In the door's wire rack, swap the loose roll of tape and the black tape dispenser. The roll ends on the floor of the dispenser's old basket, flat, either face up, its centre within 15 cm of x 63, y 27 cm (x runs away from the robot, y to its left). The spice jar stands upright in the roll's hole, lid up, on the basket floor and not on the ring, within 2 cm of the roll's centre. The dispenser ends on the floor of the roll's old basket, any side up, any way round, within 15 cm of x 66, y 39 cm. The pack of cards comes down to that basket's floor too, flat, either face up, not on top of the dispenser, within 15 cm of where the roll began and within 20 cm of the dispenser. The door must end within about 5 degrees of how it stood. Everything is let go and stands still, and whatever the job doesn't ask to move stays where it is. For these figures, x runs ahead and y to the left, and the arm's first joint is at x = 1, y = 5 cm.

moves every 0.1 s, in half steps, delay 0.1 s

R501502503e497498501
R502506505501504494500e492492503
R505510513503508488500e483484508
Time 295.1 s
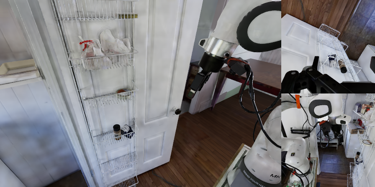C531 R558575366479598505437490423088e659519279

R510518522505514480500e472472514
R512524532507518470500e458460520
R514528542509522465500e441448528
R513528550513526457500e426436537
R510526560515530452500e411430547
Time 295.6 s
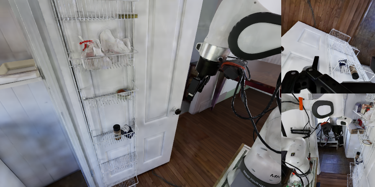C531 R560579369492599510430501428088e655516282

R509526568519532449500e398424557
R505526572522532446500e386422567
R499528574525532445500e376426576
R490528576528530447500e369430586
R477530575534528449500e362438596
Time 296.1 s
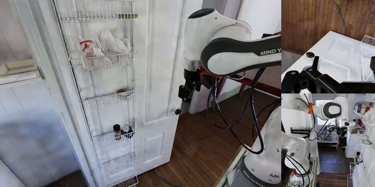C531 R562586379523594524424533444088e641505290

R464532576537524451500e359446608
R447536575541520457500e355458617
R429544573542514464500e354470625
R412552568544510471500e353484631
R398562561544504480500e355498636
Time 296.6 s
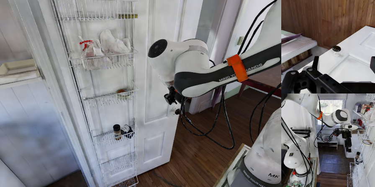C531 R555593392549576544431564466088e619497306

R381572554543500488500e360512641
R367582543540496498500e363526642
R355590529538494508500e369540640
R347596514534492517500e377552637
R342600501529492528500e387564638
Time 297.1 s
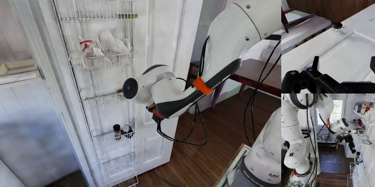C531 R534607399547559565434573482088e597499327

R339600491523494537500e399572636
R342600481516496542500e410582631
R344596471512498547500e417588625
R349590465506500551500e428594617
R355582461500504553500e437596610
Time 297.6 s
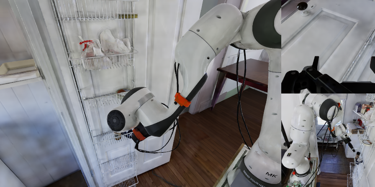C531 R506625394526558577419556485088e581510347

R365572459497506556500e446596601
R373562460493510554500e454596591
R386554462492512551500e461592581
R399544465490514546500e467588573
R410536470490514542500e472582562
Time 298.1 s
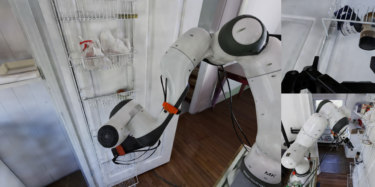C531 R482637385505564576404525486088e573524361

R425528477490514537500e478574554
R438520483490514531500e485562544
R454514490491512525500e489550534
R468508494495508515500e493538525
R480504500498506510500e495526515
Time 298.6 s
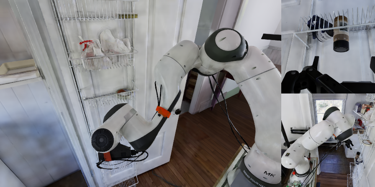C531 R470641380495568573400503491088e569534369

R490500502498504504500
R494498504
R496496505
R498496505
R498496505
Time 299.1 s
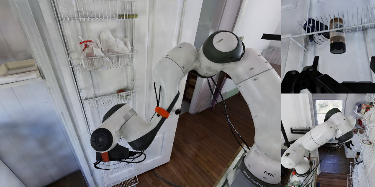C531 R468642379494569572400500492088e569536370

R498498505
R498500504
hold
hold
hold
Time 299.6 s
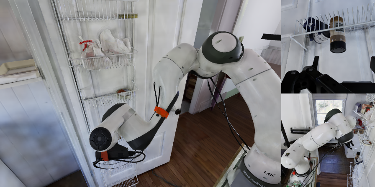C531 R468642380495569572400500493088e569537371

hold
hold
hold
R498514519501500498482
R494532537503502499482
R493554560500504500485
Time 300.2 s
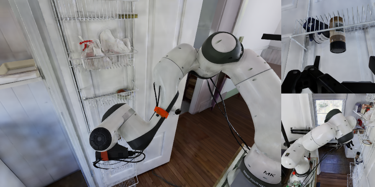C531 R468642381495569572400500493080e569538371

R491576577500506500495
R488582576
R484582570497504501500
R482570554
R481560542497502501500
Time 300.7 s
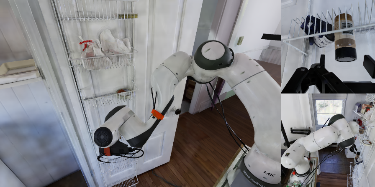C531 R469653395499568574400501498070e568545375

R480546530
R479538523
R479530517497498503500
R481526513
R483518508
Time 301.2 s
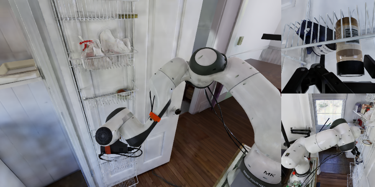C531 R468661401501568573400501500070e567551377

R483512503
R485508500
R486506498
R486506496
R486506496
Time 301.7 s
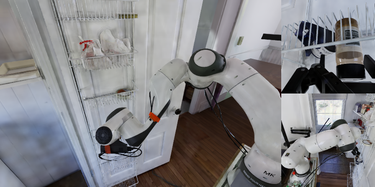C531 R468662402501569573400500500070e566552378

R487504499502498501460
R491500500502498501460
R496498500502500501460
R500496500500500500460
R504496502500500500460
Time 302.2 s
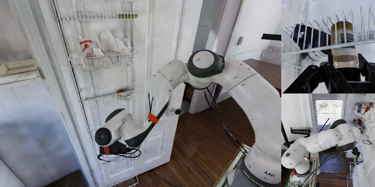C531 R466663401499569573400500499045e565552377

R504496502500500500460
R504496502500500500460
R504496502500500500460
R504496502
R504496502
R504496500
R504496500
R503496497
R503498497
R503498497
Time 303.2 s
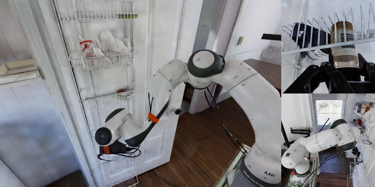C531 R466663402499569573400500499044e565552377

R503500497
R503500497
R505500498
hold
hold
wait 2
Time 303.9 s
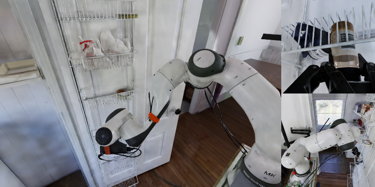C531 R467663402499569573400500499044e565552376

hold
R496492498
R494484499
R488476501
R482472505
R474478508
R468486512
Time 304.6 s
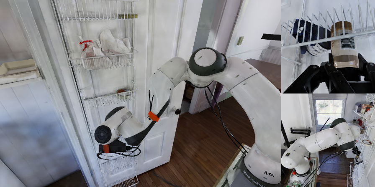C531 R465660402498569573400499499044e566550376

R463500514
R458514514
R461526509
R466538507
R473542506
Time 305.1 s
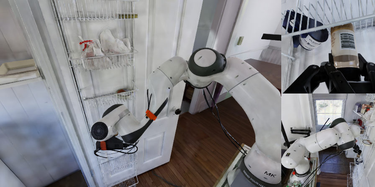C531 R461657404498568573400499498044e565551375

R478542505
R480534506
R481526507
R481520507
R481516507
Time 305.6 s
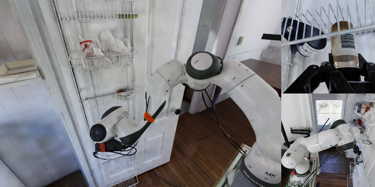C531 R461661403499569572400499499044e563554375

R482516505503500499526
R482516505503500499526
R485516504503500499526
R489512504501500498519
R497510503501500498510
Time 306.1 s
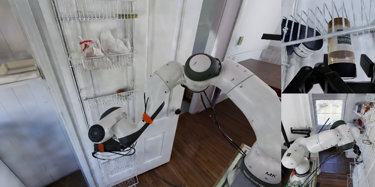C531 R458662404499569572400499499065e562555375

R501506503
R504502502
R506498501
R504494500
R504494500
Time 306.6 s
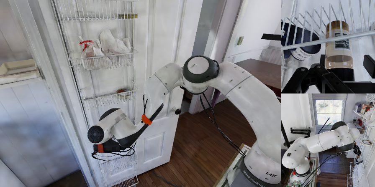C531 R458663404499569572400500499070e561557374

R504494500
R503494499
R503496497
R502496496
R502496496
R503496497
R503498499
R503498499
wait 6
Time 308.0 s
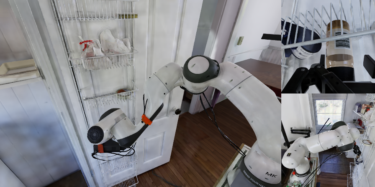C531 R458663404499569573400500499070e561557374

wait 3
R504490482
R503478460500498500500
R505456434500496500500
R509436416500494500500
R521408409498494499474
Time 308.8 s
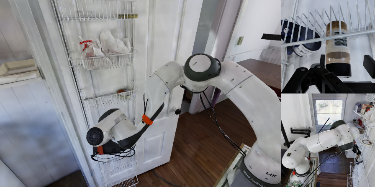C531 R458660399498568573400501496070e562554374

R534386410498492499474
R550360419498490499477
R562346431498488499488
R572336447499486497500
R578330458499486497500
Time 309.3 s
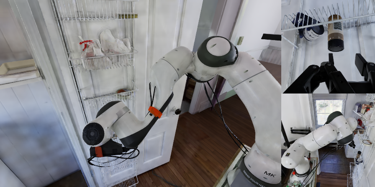C531 R462638382493570571400500490044e569539371

R580326473499486497500
R578326483499486497500
R570328501501488498500
R560330514500488500500
R548344526499492502500
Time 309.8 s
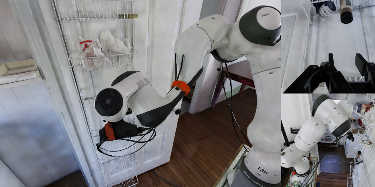C531 R475606378490570570401502483044e589518367

R536356532498494504500
R524380530498496504500
R515396529498496505500
R507428519
R501454512
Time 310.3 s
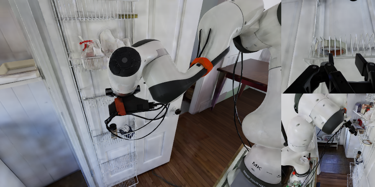C531 R483583383487569571402501480044e605510364

R497474503
R495482502
R493482501
R492480503
R492480503
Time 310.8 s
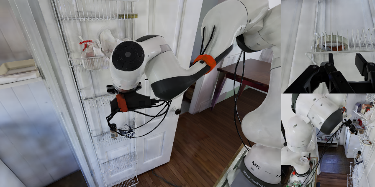C531 R484581383486569571402501480044e607510364

R492484503
R492490503
R495496502
hold
hold
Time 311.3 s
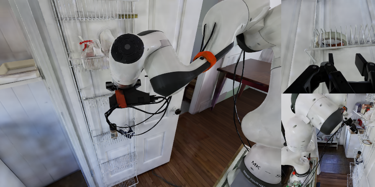C531 R483578384486570570402500480044e608510364

hold
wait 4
R487508525
R476514553501498498500
R462526584
R453532604505498498500
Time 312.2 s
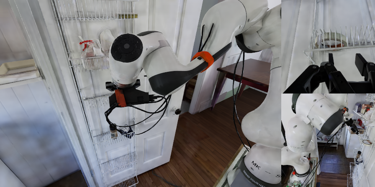C531 R482580387486571569402500480044e607511365

R449544604507498499500
R447554597506498501500
R453560575
R459560561
R465554543
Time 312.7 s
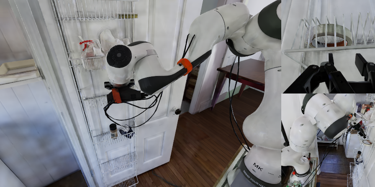C531 R475589405487570570402501480044e601515369

R470548533503500503500
R475538522
R477534516
R481522509
R482514505
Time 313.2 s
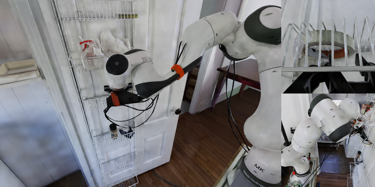C531 R473596411487570570402502480044e598519373

R484508502
R487506501
R487506501
R488508501
R489508500501500503460
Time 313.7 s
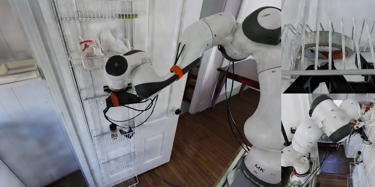C531 R472597411486569571402501480044e597520373

R494506499501500503460
R496504500499500502460
R499500502500500500469
R500500500500500500480
R502498501500500500488
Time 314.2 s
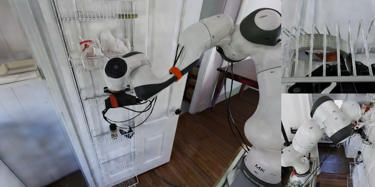C531 R471598411486569571402500480012e596521374

R500498500500500500488
R500498500500500500488
R500498500
R500498500
R500498500
R501498498
R501500498
R503500499
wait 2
R500486496505500498490
R499472493510500498490
R494454489514500498490
R494434489521500496490
R496418489528502495490
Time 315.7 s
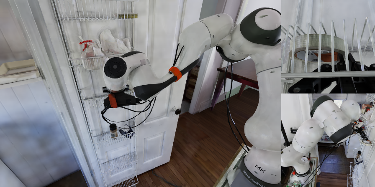C531 R469596410484568572402500479012e595520373

R499408488534502493490
R501404487536502492490
R503402488538502493490
R507410484536504494490
R512418479534506493490
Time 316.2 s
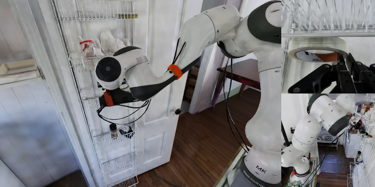C531 R466582406484555582403504478012e593515366

R517430462530508496490
R522438446528510497490
R532458420522516501490
R544478397516522503490
R556514376506528507490
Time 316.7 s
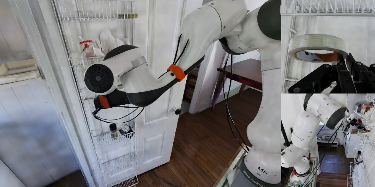C531 R466572396487544589402507482012e589512358

R561540365498532510490
R555566384493530510490
R547582410489528510490
R528608449484524510490
R513632475481520509490
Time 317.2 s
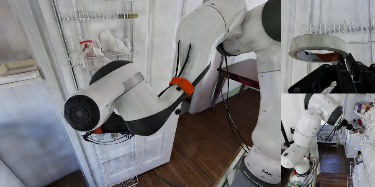C531 R472580373496546589400499497012e581512352

R491658509479516508490
R474678528477514507490
R447680553477510507490
R429676569478508505490
R415664582479508504490
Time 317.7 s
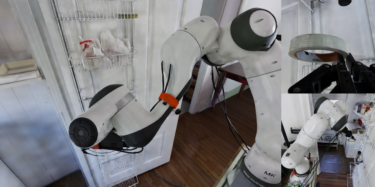C531 R469607376500555583400492505012e572522358

R407654590479508502490
R408636588483508499490
R410622582486508498490
R420602569487506494490
R430588558489506495490
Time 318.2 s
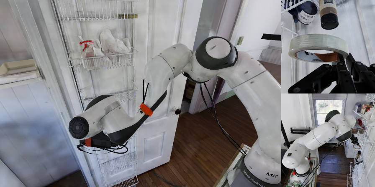C531 R455631393501563578401489510012e562541366

R451562535492504494490
R468540516494502495490
R483522503496500494490
R489512500
R494508499
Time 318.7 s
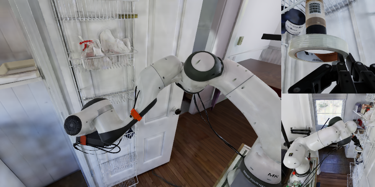C531 R448640399504565575401490513012e556551366

R497510501
R500510500
R502510501
R502504501
hold
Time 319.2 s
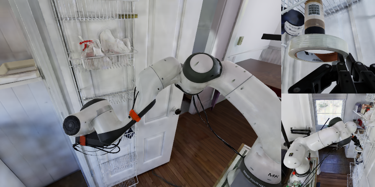C531 R447641399504566575401492512012e555553366

R502496501
R504494502
R504496500
R504496500
hold
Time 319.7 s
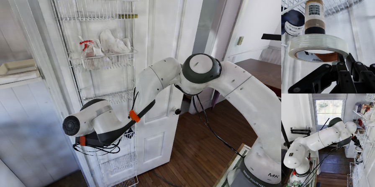C531 R447641399505566575401493512012e555553366

hold
hold
R505502509502502495490
R508506517504504486490
R506518520503506484490
R504534521501508483490
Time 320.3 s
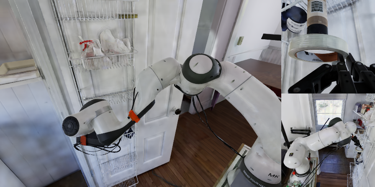C531 R449641400507564576401496513012e554554365

R500554515497510488490
R499570513495512491490
R498582510494512495490
R496588509492512499490
R494586508491510500490
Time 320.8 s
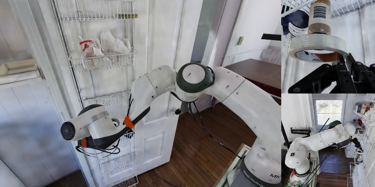C531 R449649403515563576402502518012e550561362

R491584505489510504490
R488576503490510507490
R484572502491508509490
R482564501493506510490
R482560501493506510490
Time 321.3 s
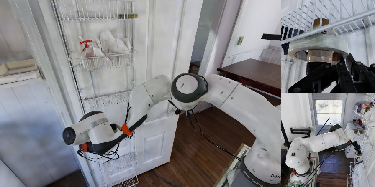C531 R450662404519566573403503523012e547570360

R482552501495506511490
R484546502495504511490
R484540502496504509490
R487536501496504509490
R487528501496502509490
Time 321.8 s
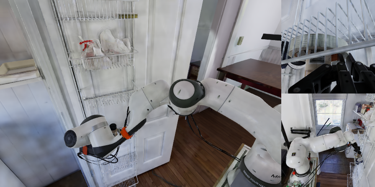C531 R449668403520568571403502525012e546575359

R487522501497502507490
R487518501497502507490
R487514501497502507490
R487514501497500507514
R488514501497500507508
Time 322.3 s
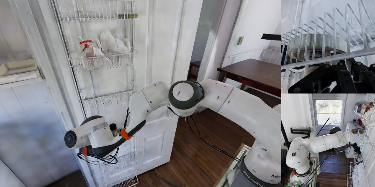C531 R449670403519568571403501526012e546576359

R493514501498500505508
R496510500
R498508499
hold
hold
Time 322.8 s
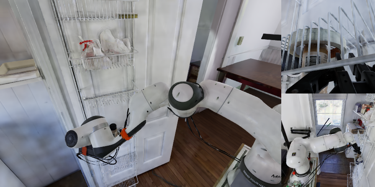C531 R448672403518569570403499526019e546577359

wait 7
R497490492501496498500
R495480482501492498500
R491464467501482498500
R490446454500474496500
R499430445501466494500
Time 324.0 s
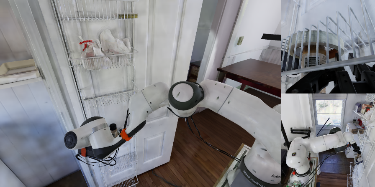C531 R446671401515569570403498523019e546576359

R510420443499460493500
R528416449500454491540
R545416454500450491540
R566424466500446491540
R580430473500444491540
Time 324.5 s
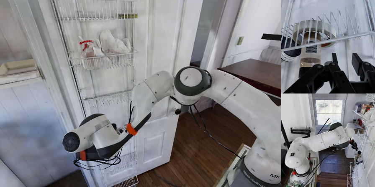C531 R444659391501570571400500501037e552562364

R606440489500436491534
R624446501499430493524
R644458517497424492514
R659466528497422492505
R664476535496420489500
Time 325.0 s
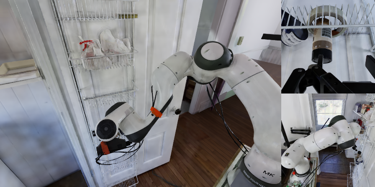C531 R456651391475573564407500464076e572544377

R662482536494422489500
R647486534492426488500
R628488532492430488500
R601488524493438486500
R580492521495446487500
